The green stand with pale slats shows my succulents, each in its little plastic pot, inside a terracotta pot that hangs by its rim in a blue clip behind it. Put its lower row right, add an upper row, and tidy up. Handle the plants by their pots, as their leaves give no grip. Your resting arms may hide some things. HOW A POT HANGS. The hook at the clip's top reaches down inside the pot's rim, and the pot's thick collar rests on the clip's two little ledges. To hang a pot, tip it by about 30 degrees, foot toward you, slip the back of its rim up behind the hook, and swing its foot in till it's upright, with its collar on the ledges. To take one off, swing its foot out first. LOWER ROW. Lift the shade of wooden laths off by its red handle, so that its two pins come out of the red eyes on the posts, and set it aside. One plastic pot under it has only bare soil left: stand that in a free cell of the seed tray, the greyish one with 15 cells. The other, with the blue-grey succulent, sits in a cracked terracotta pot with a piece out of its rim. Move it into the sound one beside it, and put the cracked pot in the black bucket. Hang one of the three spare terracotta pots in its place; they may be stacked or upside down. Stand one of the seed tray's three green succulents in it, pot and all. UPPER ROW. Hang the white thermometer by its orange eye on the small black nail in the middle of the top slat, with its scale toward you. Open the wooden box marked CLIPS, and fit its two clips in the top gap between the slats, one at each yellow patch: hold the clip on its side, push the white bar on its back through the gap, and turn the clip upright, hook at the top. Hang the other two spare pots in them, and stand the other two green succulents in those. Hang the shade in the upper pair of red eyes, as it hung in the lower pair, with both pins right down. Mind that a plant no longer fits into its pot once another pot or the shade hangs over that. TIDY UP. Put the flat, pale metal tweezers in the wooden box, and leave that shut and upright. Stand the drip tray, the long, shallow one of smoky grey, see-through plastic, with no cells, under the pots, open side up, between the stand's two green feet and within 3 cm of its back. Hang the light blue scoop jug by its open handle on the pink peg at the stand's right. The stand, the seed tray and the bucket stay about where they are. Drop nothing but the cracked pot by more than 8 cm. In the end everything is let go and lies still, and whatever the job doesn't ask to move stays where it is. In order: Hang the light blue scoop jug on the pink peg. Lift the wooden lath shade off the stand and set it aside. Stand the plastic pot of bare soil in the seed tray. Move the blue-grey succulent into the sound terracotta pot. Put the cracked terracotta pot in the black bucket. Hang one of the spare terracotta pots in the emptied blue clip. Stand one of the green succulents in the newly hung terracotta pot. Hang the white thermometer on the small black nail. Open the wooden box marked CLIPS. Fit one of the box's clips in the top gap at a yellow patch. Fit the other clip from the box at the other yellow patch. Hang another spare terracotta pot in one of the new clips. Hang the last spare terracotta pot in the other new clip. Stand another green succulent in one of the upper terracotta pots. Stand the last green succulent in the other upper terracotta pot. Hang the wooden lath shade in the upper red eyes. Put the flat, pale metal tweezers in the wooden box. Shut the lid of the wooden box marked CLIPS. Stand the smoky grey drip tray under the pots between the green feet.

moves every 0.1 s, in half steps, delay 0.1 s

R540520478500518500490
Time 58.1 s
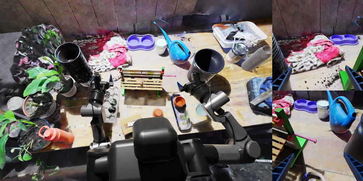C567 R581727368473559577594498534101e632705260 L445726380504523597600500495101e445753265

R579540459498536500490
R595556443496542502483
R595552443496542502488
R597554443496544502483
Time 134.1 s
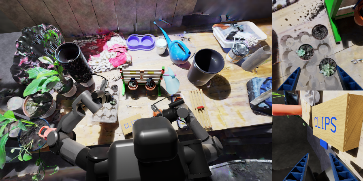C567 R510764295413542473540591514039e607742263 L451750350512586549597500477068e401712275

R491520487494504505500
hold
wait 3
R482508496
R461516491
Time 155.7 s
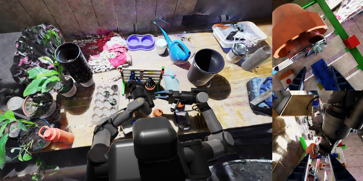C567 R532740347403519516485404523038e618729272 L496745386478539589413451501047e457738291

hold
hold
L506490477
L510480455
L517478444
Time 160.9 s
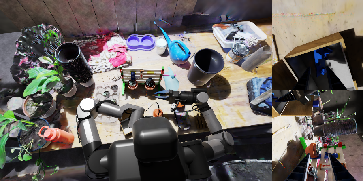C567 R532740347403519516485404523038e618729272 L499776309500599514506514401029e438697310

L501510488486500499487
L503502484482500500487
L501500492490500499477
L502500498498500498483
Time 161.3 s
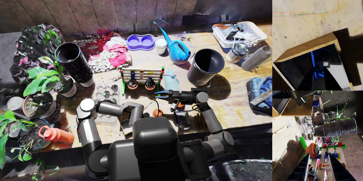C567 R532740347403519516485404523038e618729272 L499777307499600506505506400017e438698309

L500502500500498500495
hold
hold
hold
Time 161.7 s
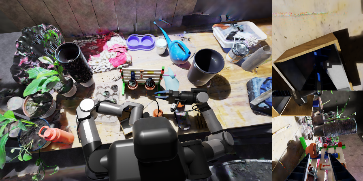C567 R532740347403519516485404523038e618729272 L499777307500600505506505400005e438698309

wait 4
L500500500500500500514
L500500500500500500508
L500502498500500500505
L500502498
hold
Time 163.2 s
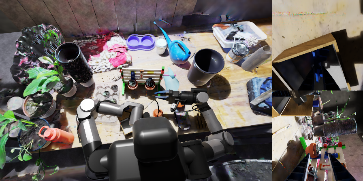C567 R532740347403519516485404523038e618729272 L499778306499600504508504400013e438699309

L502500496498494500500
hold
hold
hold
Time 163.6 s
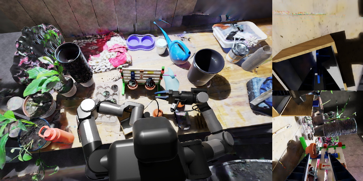C567 R532740347403519516485404523038e618729272 L500778305499600502512502401013e439699309

hold
L500500500500498500488
L500500500500500500488
hold
hold
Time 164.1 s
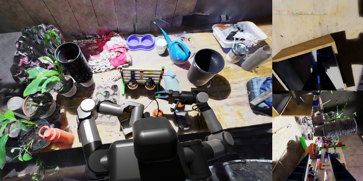C567 R532740347403519516485404523038e618729272 L500778305499600502512502401003e439699309

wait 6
R483468491525500488500 L500466500
R467436485550502475500 L500434500
R462420477560502471500 L505416514502492496498
R462424475559502469500 L508416519501484494498
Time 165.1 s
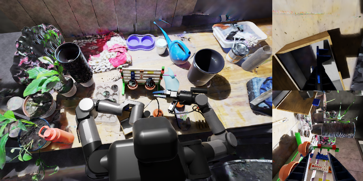C567 R529734346405524521477403506038e620726270 L499772304499600501512501401003e438696310

R478456482534500481500 L516422541499462486498
R493486489512498495500 L524428560498442478498e469460491
R502504500 L524434570498434476498e469466489
L524434568498434476498
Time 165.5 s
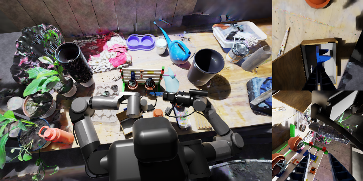C567 R524724343409529528465408482038e625720270 L503755313510599501542497409003e434687308

L524434566498434476498
L524432566498434476498
L524432568496434476498
L524434568496436476498
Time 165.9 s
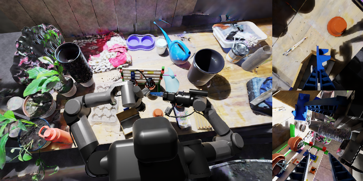C567 R524725343409529528465408482038e624720269 L507744324523597506575486435003e430683307

L524434566498436476498
L524432564498436476498e502492500
L514458541499462486498e504500502
L507486511499490494498
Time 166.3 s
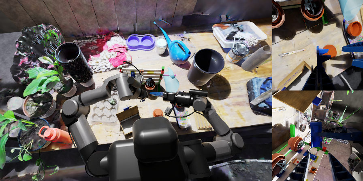C567 R524725343409529528465408482038e624720269 L512730338534592517593471477003e429680306

hold
hold
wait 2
R478508506500502500500
R457516514502504500500
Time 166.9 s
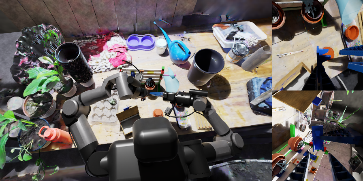C567 R524725343409529528465408482038e624720269 L513729339535592519593468481003e429681306

R455512510
R465506507
R470504507
R471504509
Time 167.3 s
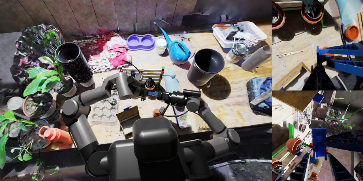C567 R516728345409530530464409482038e622722274 L513729339535592519593468481003e429681306

R482502504500500502462
R494498501500500502462
R498498500500500500473
R498498500500500500473
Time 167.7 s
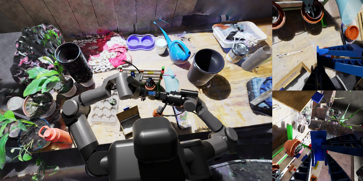C567 R514729346409529530465408482028e620723276 L513729339535592519593468481003e429681306

R500498500500500500473
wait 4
L500500500500500500514
L500500500500500500509
L500500500500500500505
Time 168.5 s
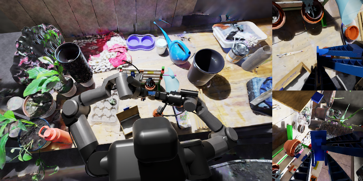C567 R513728346409529530465408482028e621723276 L513729339535592519593468481009e429681306

hold
hold
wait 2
L483466493502502502500
L465430487
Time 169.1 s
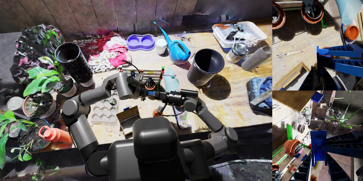C567 R513728346409529530465408482028e621723276 L513729339535592519593468481012e429681306

L425438497515502509511
L394472504524504518511
R508504503533480489490 L378498507528506524526
R519506508566458476490 L376504509528506524520
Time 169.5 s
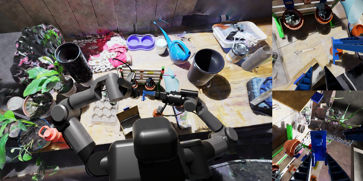C567 R514729346409529529463410476028e620723277 L496719338528592528594479475026e419674299

R523504514576450473490 L374506507528506524530
R524500516576450475490 L374506507528506524520
R521500514574452475490 L424506503515502515511
R521502514574452475490 L474504498
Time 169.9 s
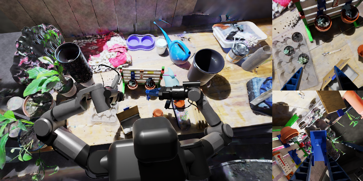C567 R518730347408535515465440428028e617724283 L474720340517588544595498468059e405673286

R521502512576452473490
R521502514576452473490
R521504512574452471490
R521506514574452471490
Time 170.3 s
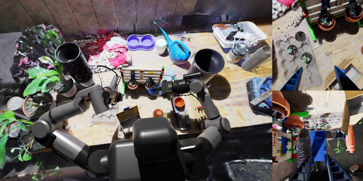C567 R524731350413549505495501400028e613720292 L471720340514588545595501468060e404672284

R521508512574450469490
R521510512573452467490
R519510512573452465490
R519510512573452461490e497484514
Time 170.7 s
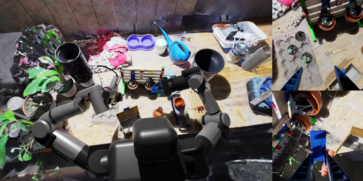C567 R528733353422563506529545416028e612715297 L471720340514588545595501468060e404672284

R519510512573454459490
R515510511573454461490
R515514511571454459490
R517516511570456455490
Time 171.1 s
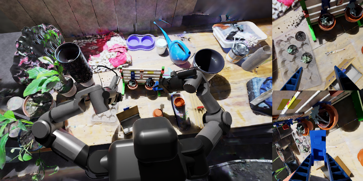C567 R532735356440577523571564471028e613711298 L471720340514588545595501468060e404672284

R517518511572456453490
R515518511572456453490
R513520509568460452490
R513520509568462450490
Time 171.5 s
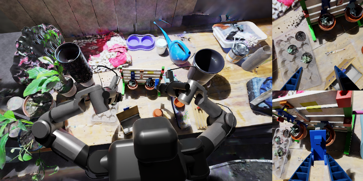C567 R535737360455575549589537525028e616710295 L471720340514588545595501468060e404672284

R509518511565464444490
R509518513561468438490
R504512518558474432490
R500506524558480428490
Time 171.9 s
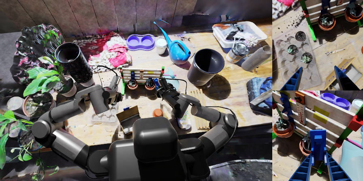C567 R539739365471561573584479551028e617711293 L471720340514588545595501468060e404672284

R488502527553486425490
R486500527549494423490
R483494532549504421490
R483492536547510419490
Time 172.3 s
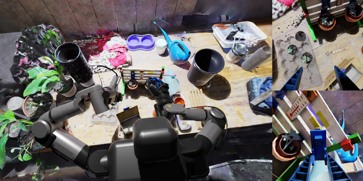C567 R539737371491541591557427539028e608716299 L471720340514588545595501468060e404672284

R479490538545514420490
R482486542547516421490
R484494524528510453490e446528507
R490502505509502485490e483522493
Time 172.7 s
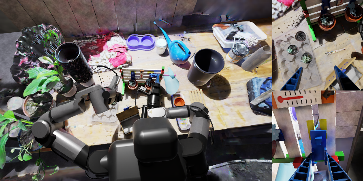C567 R537734380515503599504400502028e589722309 L471720340514588545595501468060e404672284

R500506498
hold
hold
hold
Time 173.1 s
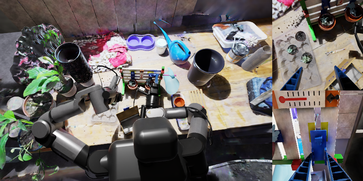C567 R536734381516500599501400500028e587724308 L471720340514588545595501468060e404672284

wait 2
R498500504
R499500508
R499498510
R497498510e501522484
R499498512e500528480
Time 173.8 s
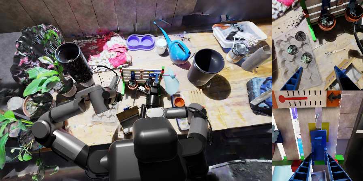C567 R536734382516500599501400500028e587724308 L471720340514588545595501468060e404672284

R501502510
R501502510
R497500510
R499500510e499518486
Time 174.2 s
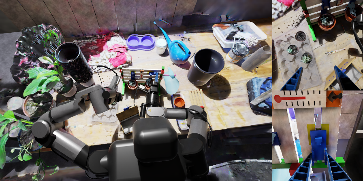C567 R536734384516500599501400500028e587727306 L471720340514588545595501468060e404672284

R497500510e497522484
R500502504
hold
hold
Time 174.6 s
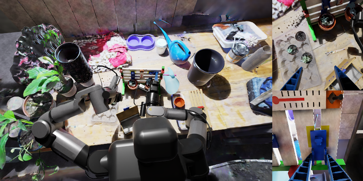C567 R536734385516500599501400500028e587730303 L471720340514588545595501468060e404672284

hold
R500508502500500520490
R500516502501500538490
R496520500501500552490
R494524501502500562490
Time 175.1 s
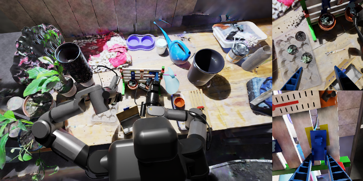C567 R536735385516502599515401499028e587731302 L471720340514588545595501468060e404672284

R490524501502500566490e491540463
R488522499502500564490e488540461
R486522499502500566490
R486520499502500566490
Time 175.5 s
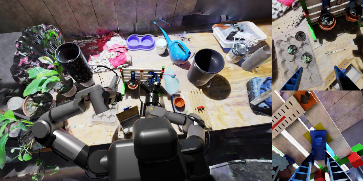C567 R534740386513507599558418498028e585738296 L471720340514588545595501468060e404672284

R482518500502500564490
R480516500502500564490
R478512500502500566490
R478510498502500566490
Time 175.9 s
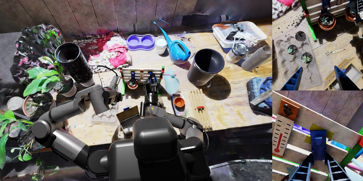C567 R530743386508510599592460497028e583743290 L471720340514588545595501468060e404672284

R480510498501500560490
R480510498501500554490
R490506497499502530490
R498504498499502508490e491510487
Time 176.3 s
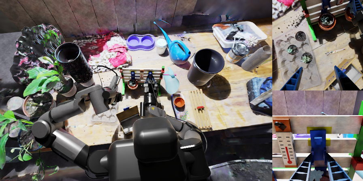C567 R526744386503511599600499497028e580746286 L471720340514588545595501468060e404672284

R500504498
R500504498
R500504498
hold
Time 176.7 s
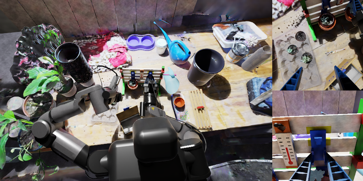C567 R526744386504511599600501496028e579747285 L471720340514588545595501468060e404672284

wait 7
R500504498498500500517
R500504498498500500517
R500504498498500500515
hold
hold
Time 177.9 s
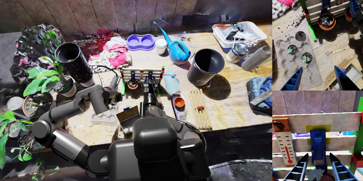C567 R526745385504511599600501496043e579747284 L471720340514588545595501468060e404672284

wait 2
R499496470
R497492440
R511504425486496499500
R529514425474494496500
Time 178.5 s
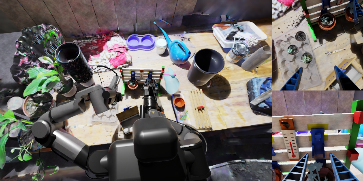C567 R526744380504511599600501496044e579748282 L471720340514588545595501468060e404672284

R562522436455490492500
R580532447439488489500
R596522453445486493500
R596520453453484496500
